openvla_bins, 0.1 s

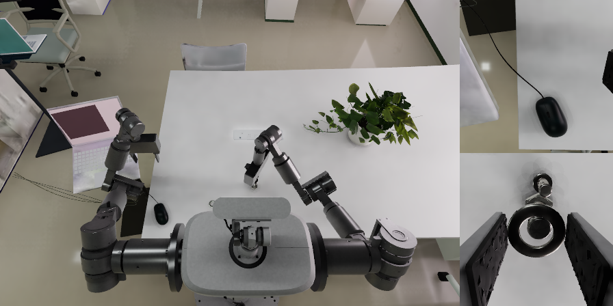R 122 129 1273, 0 53 85, 50 -74 46, 36. L -387 30 1199, -1 53 85, 100 -2 3, 94. Camera 1249, 0 -52 -85

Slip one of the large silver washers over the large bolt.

129 129 130 128 128 129 0 128 128 128 128 128 128 255
